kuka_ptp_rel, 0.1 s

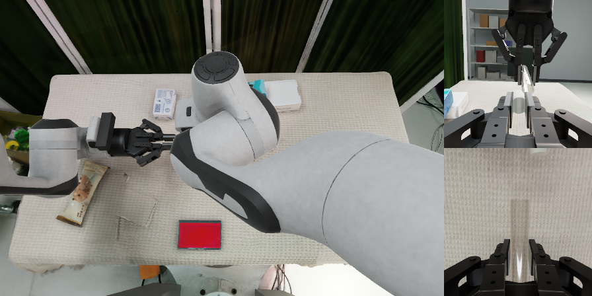R joints 1 7 29 -131 -6 136 -102, 450 13 168, 1 -2 -100, 100 5 1, 19. L joints 43 34 -24 -129 -67 93 111, 458 144 160, 5 -100 5, -100 -5 3, 13. Camera 172 -2 859, 37 2 -93, 6 -100 1

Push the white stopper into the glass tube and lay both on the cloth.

R: GRIP(5.7)
L: PTP_REL {A1 -0.20, A2 -0.02, A3 -0.18, A4 -0.05, A5 -0.15, A6 0.17, A7 -0.09}
L: GRIP(2.7)
